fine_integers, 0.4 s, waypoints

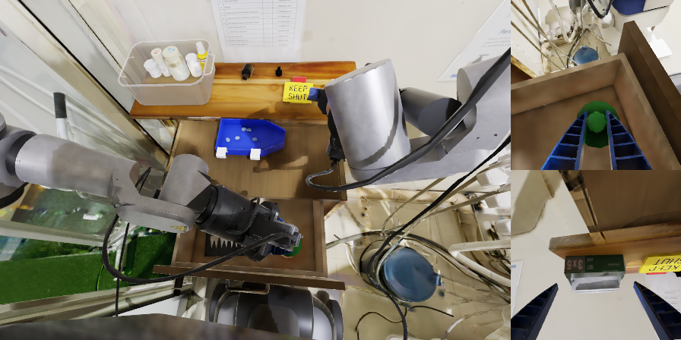R 500 -143 52, 74 -14 -66, 19 98 0, 100. L 185 -34 -84, -16 -69 -71, -97 23 0, 24. Camera 135 -10 444, 39 13 -91, 10 -99 -9
50044,-14333,5190,2164,22843,-928,9975,18528,-3353,-8370,15157,-19261,6347,2358

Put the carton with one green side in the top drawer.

50989,-14541,3654,2181,22847,-926,9968,18589,-3383,-8372,15164,-19259,6348,0
